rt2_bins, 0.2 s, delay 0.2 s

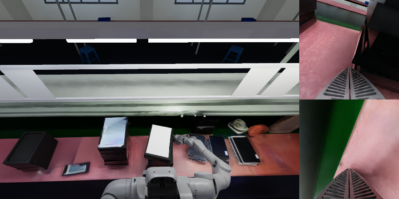R 545 -203 25, 46 41 -79, -72 -35 -60, 0. L 262 48 26, 82 -7 -56, 8 -97 24, 0. Camera -83 55 1399, 66 -2 -75, -2 -100 1

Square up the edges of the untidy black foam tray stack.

0 136 133 128 128 129 131 255 126 119 128 128 128 126 255
